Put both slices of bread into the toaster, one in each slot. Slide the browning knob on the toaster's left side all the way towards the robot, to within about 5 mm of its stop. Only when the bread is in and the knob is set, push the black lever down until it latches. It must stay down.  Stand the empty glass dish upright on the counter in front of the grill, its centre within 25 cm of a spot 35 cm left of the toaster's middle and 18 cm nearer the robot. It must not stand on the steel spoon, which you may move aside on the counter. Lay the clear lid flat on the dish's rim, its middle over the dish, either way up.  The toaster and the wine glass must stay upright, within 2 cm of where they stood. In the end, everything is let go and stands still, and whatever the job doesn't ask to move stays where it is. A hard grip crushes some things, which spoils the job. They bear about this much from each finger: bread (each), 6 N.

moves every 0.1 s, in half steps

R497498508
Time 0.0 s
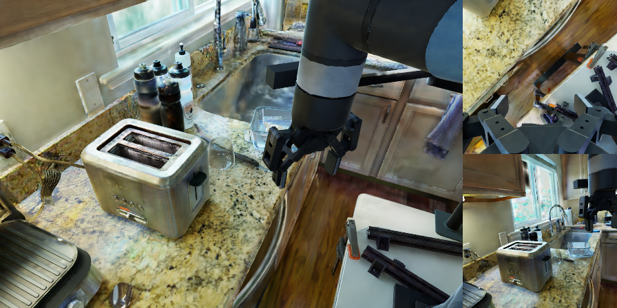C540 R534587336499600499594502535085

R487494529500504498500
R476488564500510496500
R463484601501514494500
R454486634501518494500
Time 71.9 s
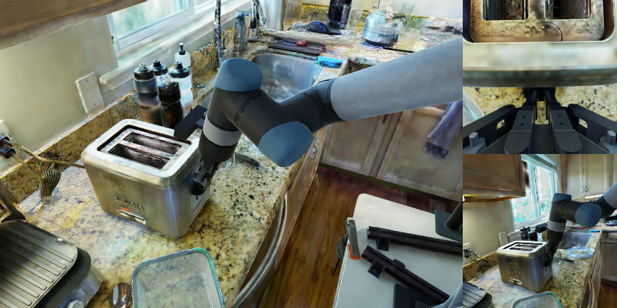C540 R489629376474596512541500591010

R500534496
R500532496
R500536496
R500532496
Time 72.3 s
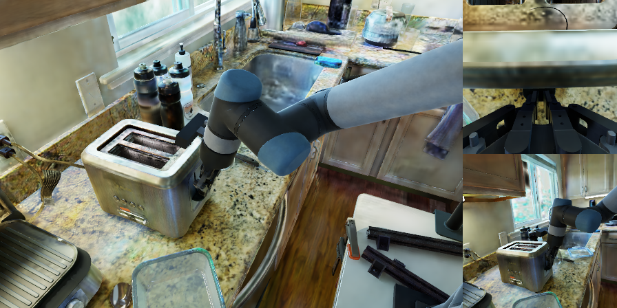C540 R489633376474596512541500591010

R500520496
R500510496
R523474488
R546436480
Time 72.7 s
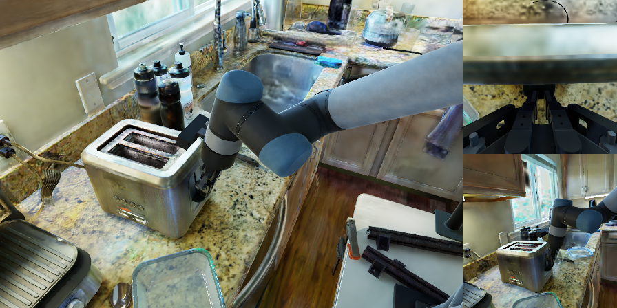C540 R491631375474596512541500591010

R578420487498500498514
R590428500500500498514
R600438509500500500526
R600436509500500500514
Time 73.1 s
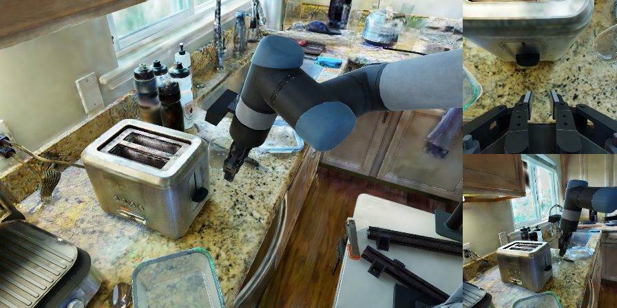C540 R507617375475596512541499591030

R564462506498500500512
R526486502
R500504498
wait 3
R499504506502500500500
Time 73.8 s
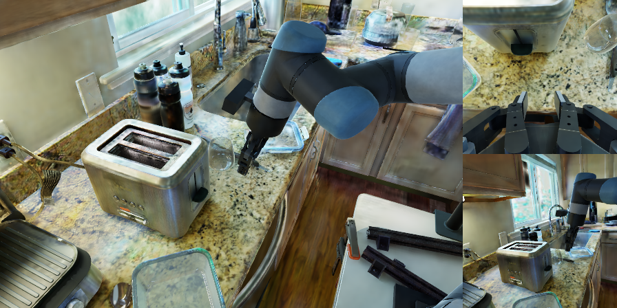C540 R513613375475596511541500591036

R497508528506496501500
R496514562512492501500
R499522596520488502500
R503528625526484500500
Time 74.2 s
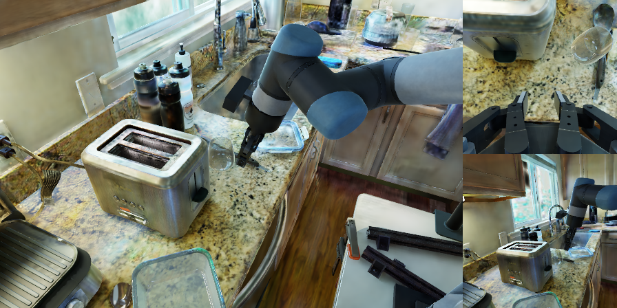C540 R512616388473594519536492593036

R509532645532482499500
R517538660537480495500
R531544669541480494500
R544550675543478490500
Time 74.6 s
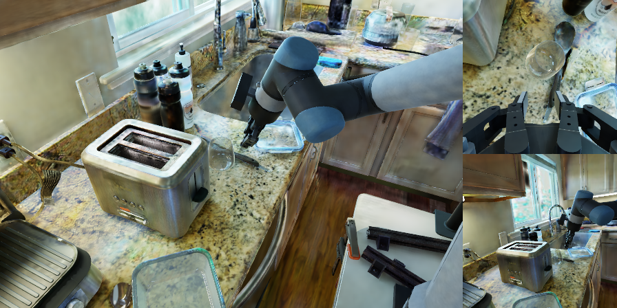C540 R516623417472589537523469592036

R556552674543480486500
R567554665544480482500
R577554652542484478500
R584554636540484478500
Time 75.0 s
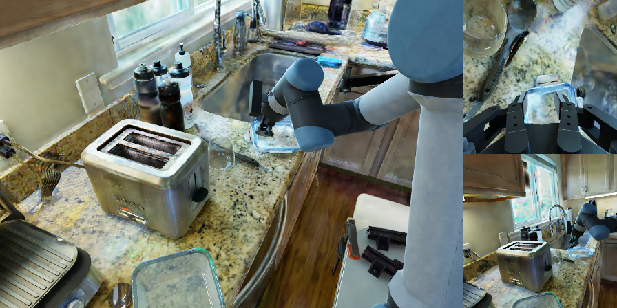C540 R528633446476579557507443582036

R587552620538488475500
R585550600534490477500
R579544580530492477500
R569538561524494480500
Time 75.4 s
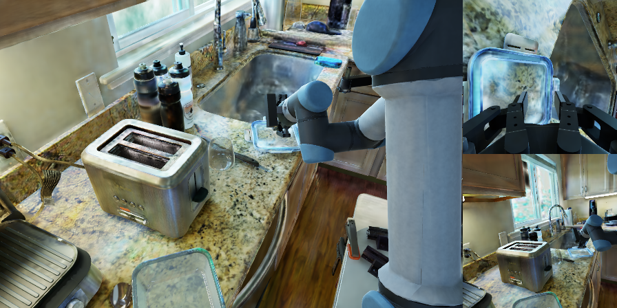C540 R543641463482568571492427568036

R552528543518496484500
R534518525509498491500
R515508511
R506504505
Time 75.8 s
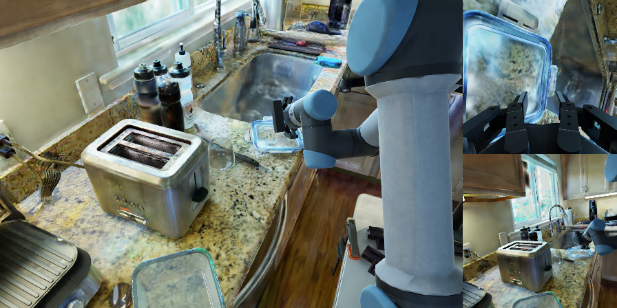C540 R548644467484564575487424563036

hold
hold
hold
hold
R500512500
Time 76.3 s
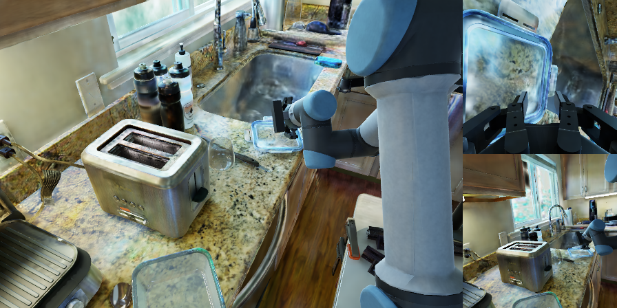C540 R548644468484565575487424563036

R500524500
R500522500
R500522498
R500524498
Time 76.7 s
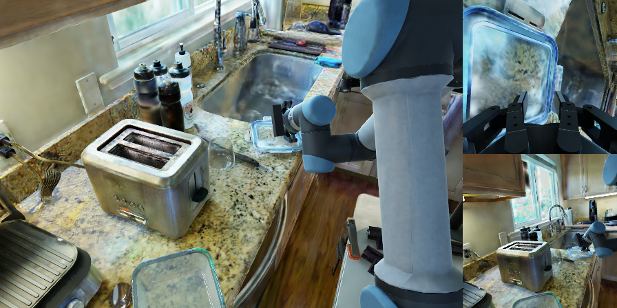C540 R549648468484564575487423563036

R500522498
R509516495
R517510491
R525508486
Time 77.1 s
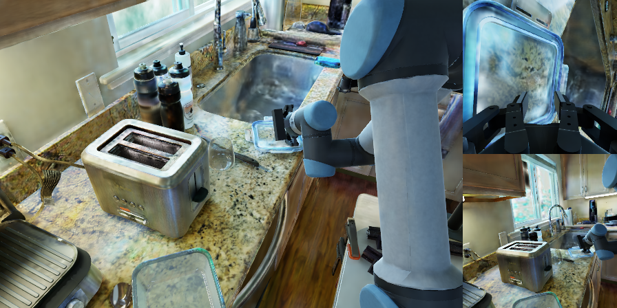C540 R550651467485564575487423563036

R528506482
R519504486
R519502488
R523500486
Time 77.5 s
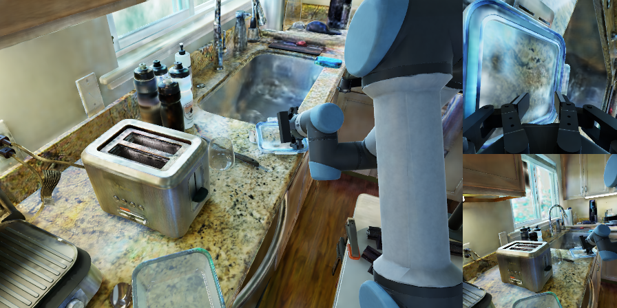C540 R554652465485564575487423563036

R521500488
R519500488
R521500486
R519500486
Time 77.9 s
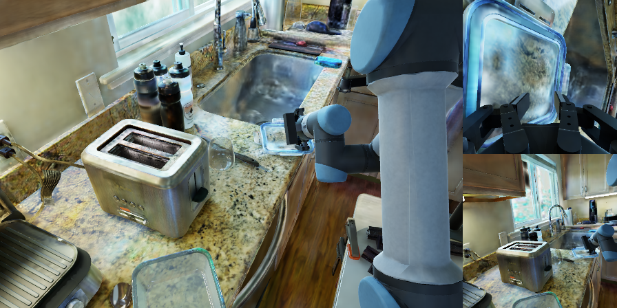C540 R558652463485564575487423563036

R511470493
R502442496
R519428466
R536434433
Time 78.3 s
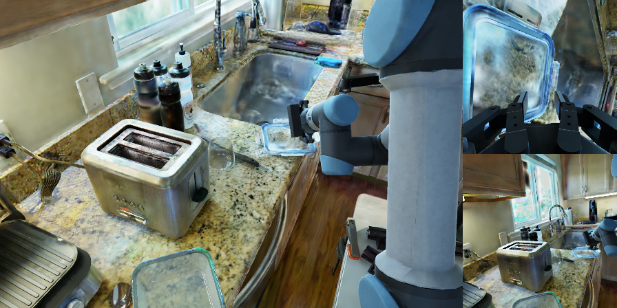C540 R561643460485564575487424563036

R548438412
R548436412
R529460444
R512482475
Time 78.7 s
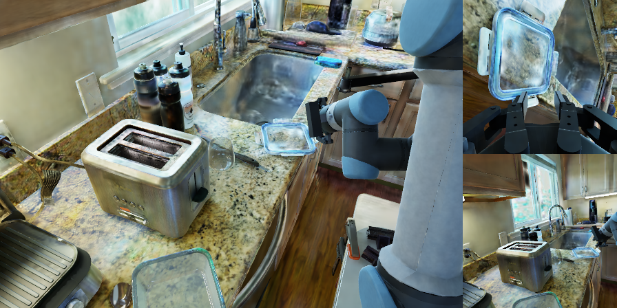C540 R568634447485564575487423563036

hold
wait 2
R505528492500492500500
R512588477502476500500
R518634457506462503500
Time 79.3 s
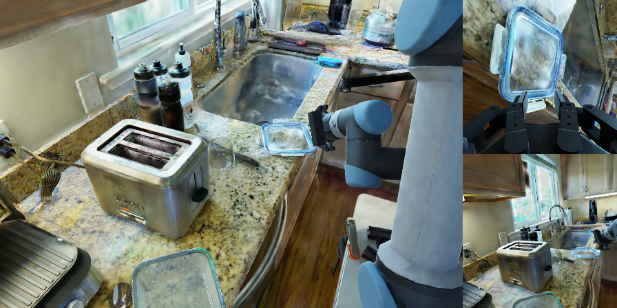C540 R569643444478564574481423561036

R514616453508464503500
R509558471504480502500
R503516490
hold
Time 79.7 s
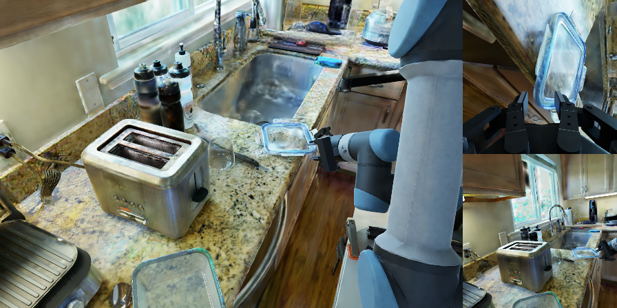C540 R571653440468562572475421556036

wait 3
R498504504
R497506510
R495506512
R495506512
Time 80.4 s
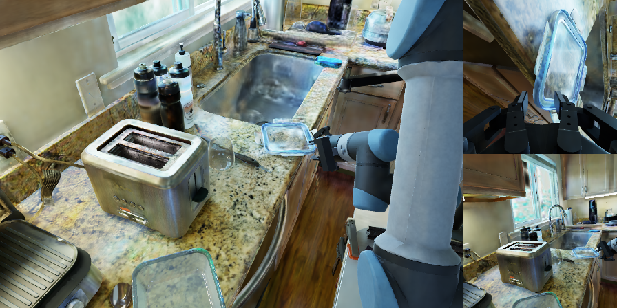C540 R571654441468562572475421556036

R495506510
R495506510
R493506507
R493506507
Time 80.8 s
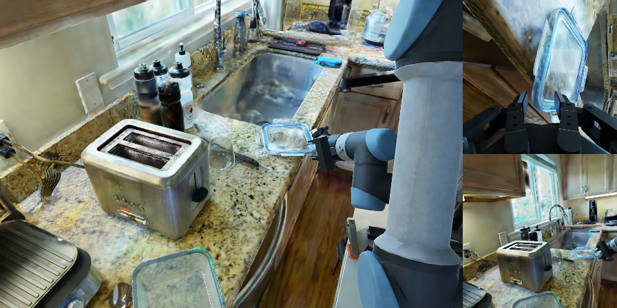C540 R570655443468562572475421556036

R495504508
R495504508
R495502506
R495504506
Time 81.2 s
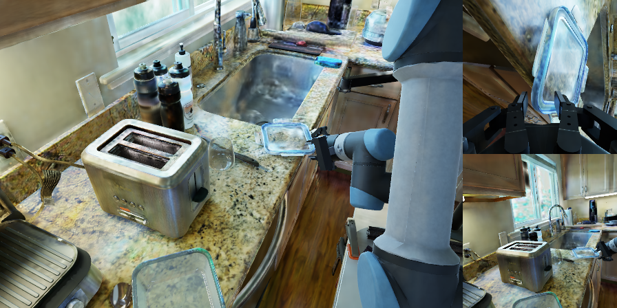C540 R570656444468562572475421557036

R495502506
R495502506
R493502505
R495504506
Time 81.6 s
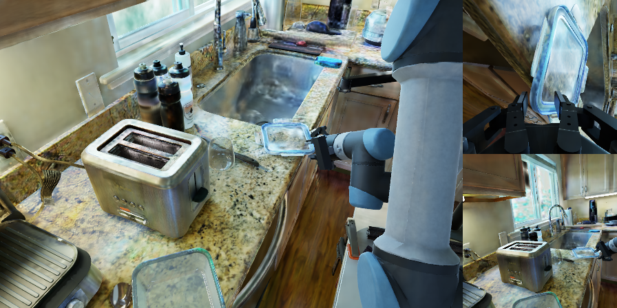C540 R569656444468562572475421556036

R495504506
R495504506
R495504506
R495504506
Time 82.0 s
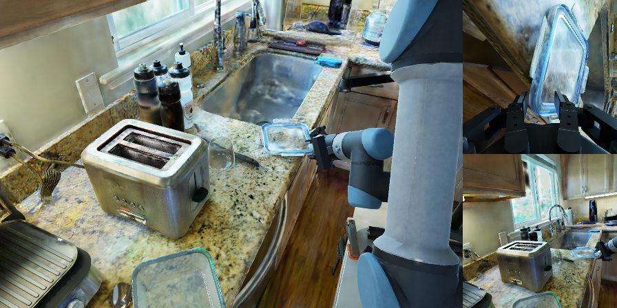C540 R569657445468562572475421556036

R495504506
R496502504500500500464
R496502502500500500464
R496500500500500500465
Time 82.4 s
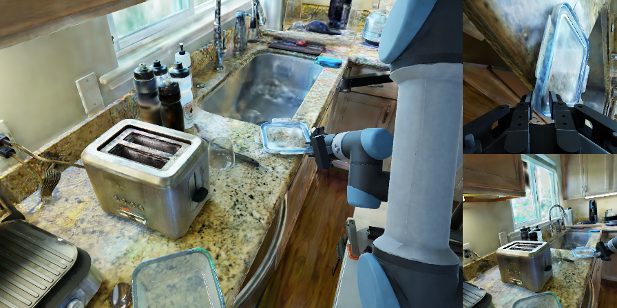C540 R569657446468562572475421556021

R496500500500500500479
R496502500500500500479
R498502500500500500479
hold
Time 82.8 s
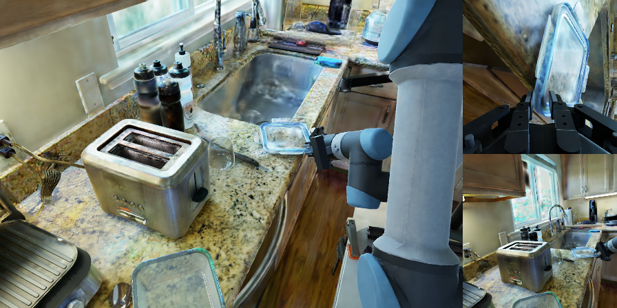C540 R569657446468561572475421556021

hold
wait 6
R490452503514502505490
R479404506529504511490
R469368505539502516490
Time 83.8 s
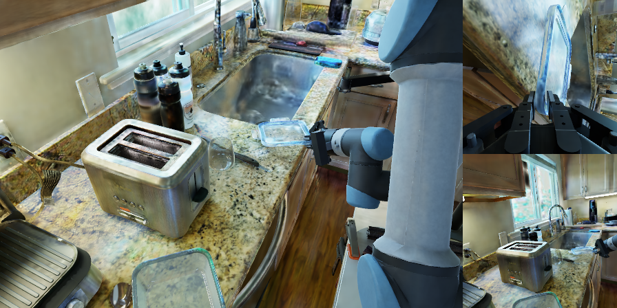C540 R566647447467552579480415548014

R466368501539500518485
R455380488527484514488
R444390475519472512491
R437406464509458507491
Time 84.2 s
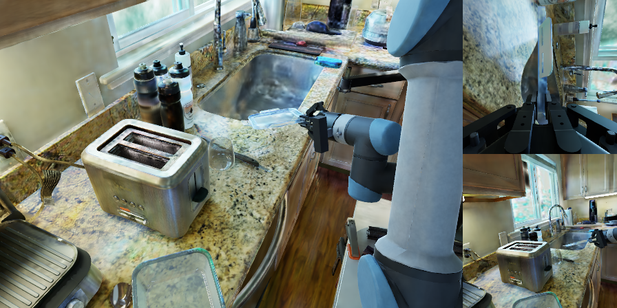C540 R557626444454536581483407532009

R437416460508456505491
R439422460504454502491
R439422460506456503491
R441422460506456505491
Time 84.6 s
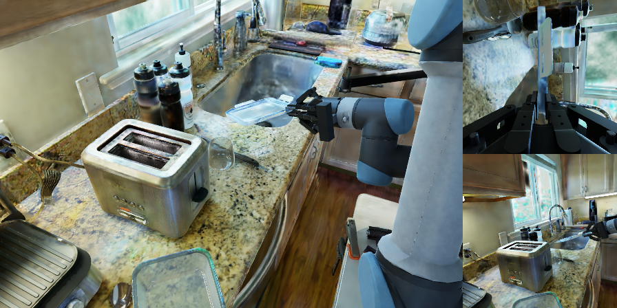C540 R545613437432533565478406525009

R441422460506456505491
R441420460506454505491
R441420460506456503491
R441420460506456503491
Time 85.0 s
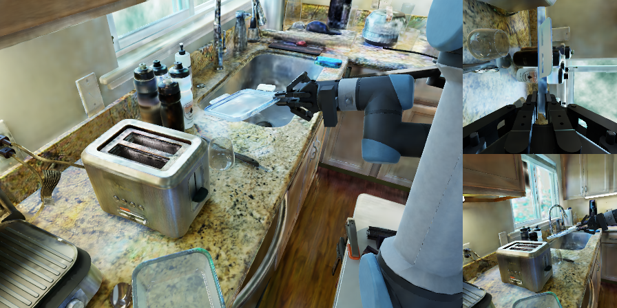C540 R534600430415530543475405516009

R440420458506456503491
R440420458506454505491
R440420458506454505491
R443422461508456505491
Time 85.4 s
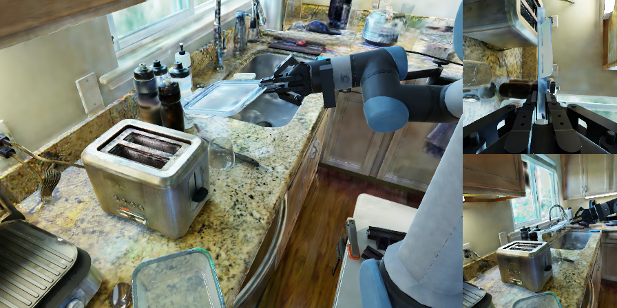C540 R523588422405527517474404508009

R462444474506472503491
R464448477506472503491
R475464484504482502491
R483470486506486503491
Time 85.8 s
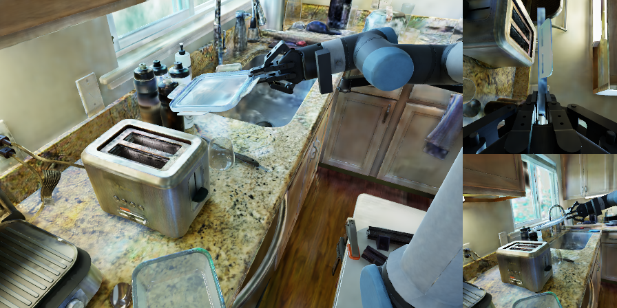C540 R517580418403526502474403502009

R496488496
R500490500
R500490502
R502492500
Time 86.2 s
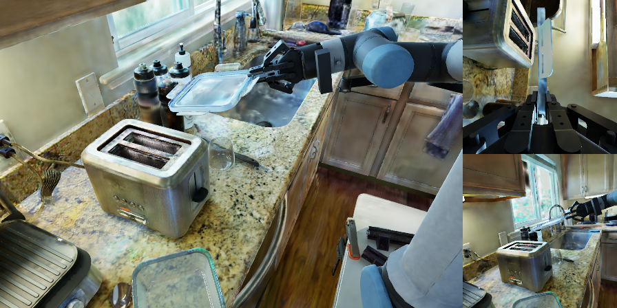C540 R517580418403526502474403501009

R502492500
R502494500
hold
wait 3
R498502498
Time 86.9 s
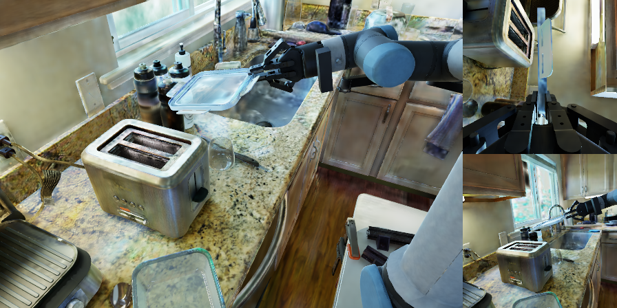C540 R517579418403525502475403500009

R489508487500496498491
R477520470500490498491
R465530449498482496491
R456538432498476498491
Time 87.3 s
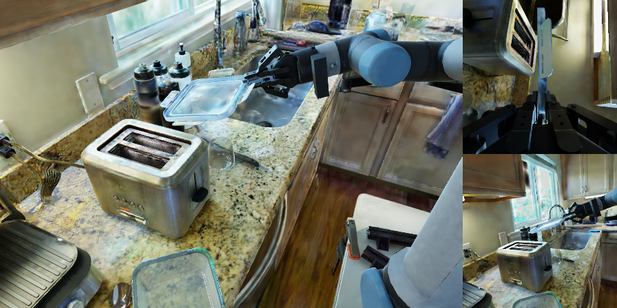C540 R513582412404527495473404499009

R450542415498472498491
R447544399500468500491
R448542385498464500491
R452538371498462502491
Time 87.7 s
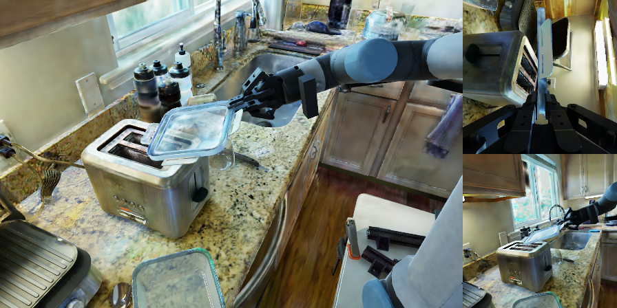C540 R504589393407527475474404494009

R456530365498460504491
R463524360497460506491
R472514363495462508491
R478508367495466510491
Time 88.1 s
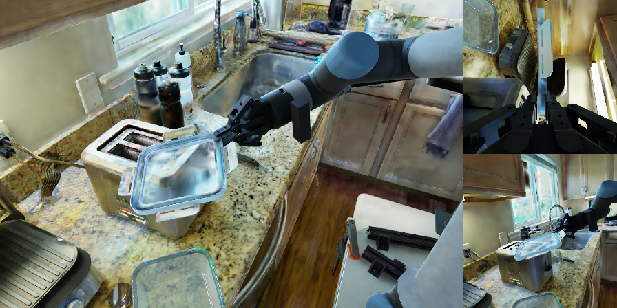C540 R497593368414522453480402490009

R485500378495468510491
R490496393495472510491
R496494411495478510491
R498494434495484508491
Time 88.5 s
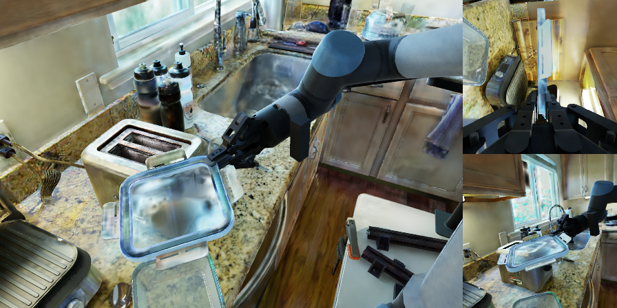C540 R496591350422515440488401490009

R498496458498490504491
R498500480498494502491
R499504492
R500504496
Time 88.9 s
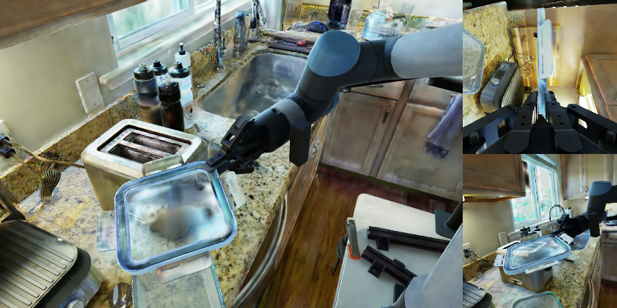C540 R495591347423514437490401491009

R500504496
R500502496
R500502496
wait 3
R498530504
R491598511496500504491
R487678509493500507491
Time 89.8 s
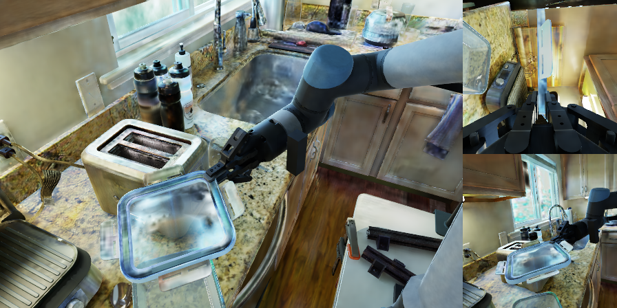C540 R495602347424512437491401492009

R489722491491500509491
R497710470491500509491
R501648466493500505491
R502570480
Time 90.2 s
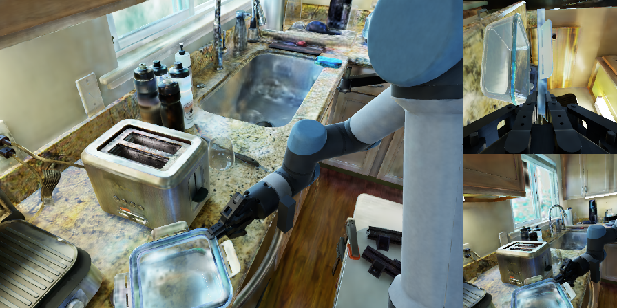C540 R494635343423505436496400497009

R501516494
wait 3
R500502500
R500506500
R500508500
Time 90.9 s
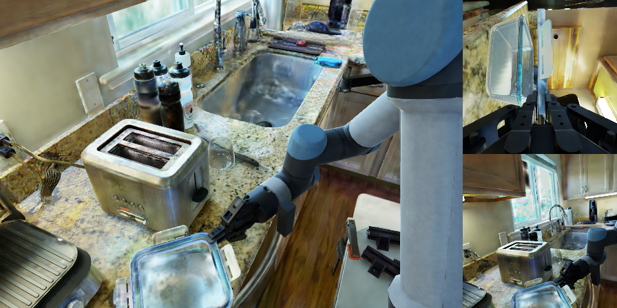C540 R494636343423505436496400497009

R500508500
R500508500
R500508500
R500508500
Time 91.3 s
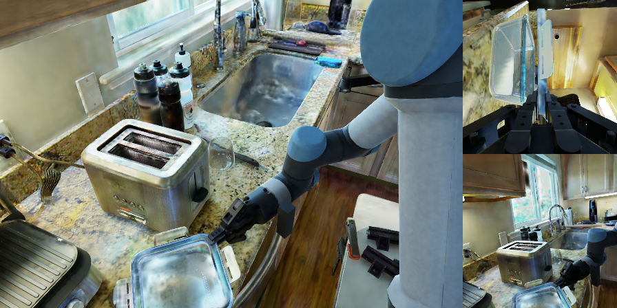C540 R494638343423505436496400497009

R500506500
R500506500
R500506500
R500508500
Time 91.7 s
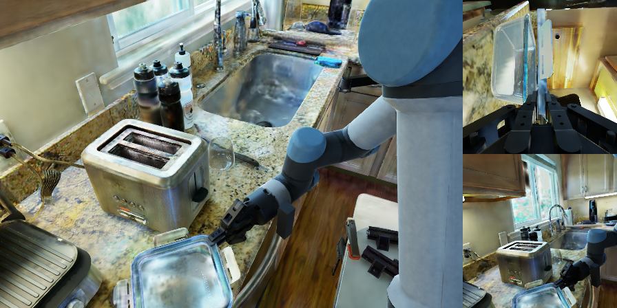C540 R494638343423505436496400497009

R500508500
R500508500
R500508500
R500508500
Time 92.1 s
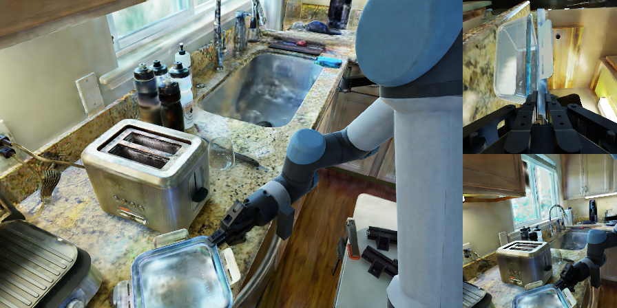C540 R494640343423505436496400497009

R500508500
R500504500
hold
hold
hold
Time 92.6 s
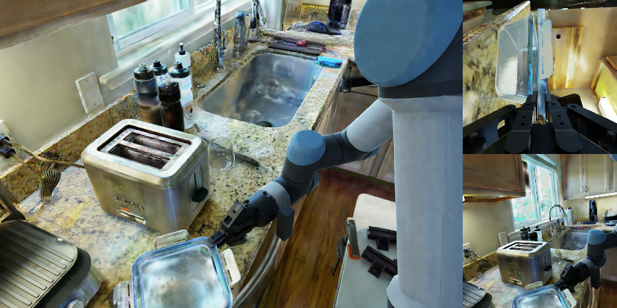C540 R494640343423505436496400497009

R500502500500500500527
R500502500500500500527
R500500500500500500527
R500500500500500500516
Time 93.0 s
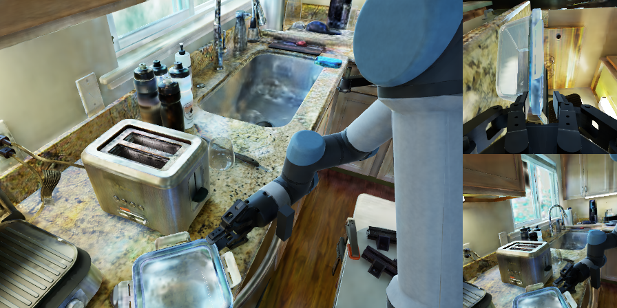C540 R494640343423505436496400497034

hold
hold
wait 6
R509500507
R519500514
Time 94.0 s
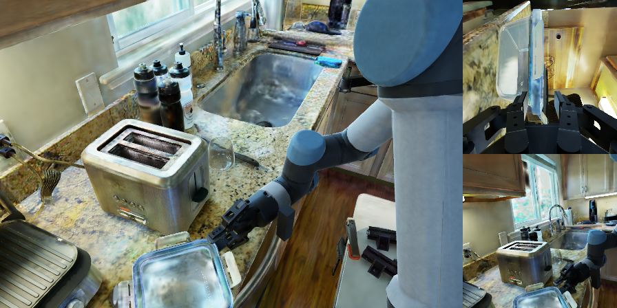C540 R495640343423505436496400497036

R517500514
R517500516
R518498520
R518500518
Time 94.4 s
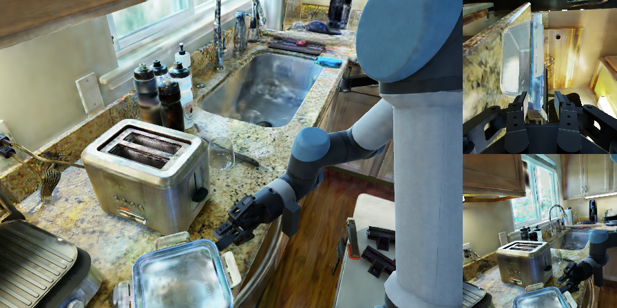C540 R498640346423505436496400497036

R526468524507500495524
R537436534511500487524
R548406543516500481540
R548404543516500481535
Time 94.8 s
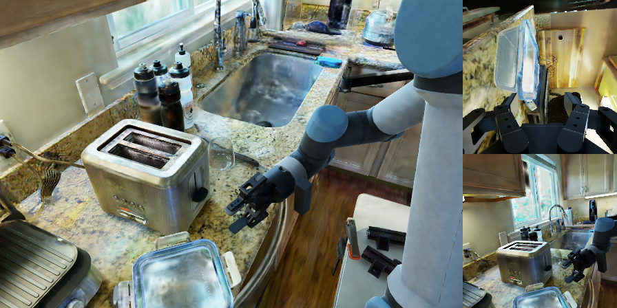C540 R504631350424514436489401492060

R530438527511500489525
R513474515507502495512
R502498504
hold
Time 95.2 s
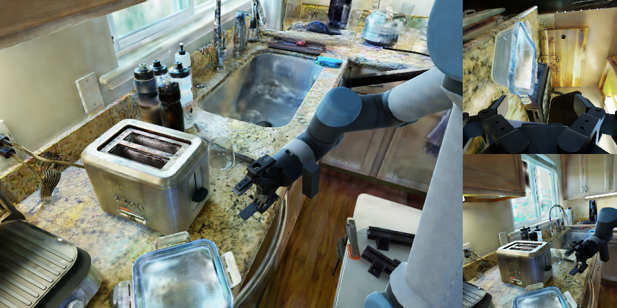C540 R507623354425521438484402487085

hold
hold
hold
hold
